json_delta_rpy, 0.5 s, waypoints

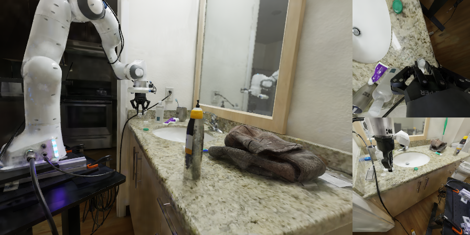R 569 68 74, 5 2 -100, -55 84 -1, 32. Camera -241 -822 242, 80 58 -15, 59 -80 5

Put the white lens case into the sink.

{"arm": {"position": {"x": 8.9, "y": -214.2, "z": 14.1}, "rotation": {"roll": -2.0, "pitch": 1.9, "yaw": -33.6}, "grip": 0.05}}
